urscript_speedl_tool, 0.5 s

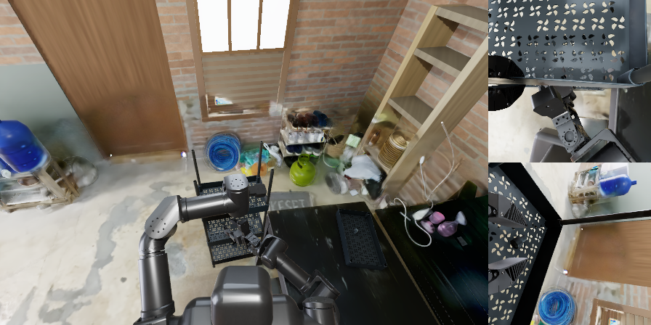R -61 1144 616, -62 38 69, 74 1 67, 43. L -20 922 550, -1 100 7, 20 7 -98, 4. Camera 1943, 2 73 69, 100 -2 0

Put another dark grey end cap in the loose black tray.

speedl(in_tool([-0.003, -0.006, 0.018, 0.01, -0.05, -0.01]), a=5) # right
rq_move(137) # right
speedl(in_tool([0.000, 0.000, 0.000, 0.00, 0.00, 0.00]), a=5) # left
rq_move(255) # left
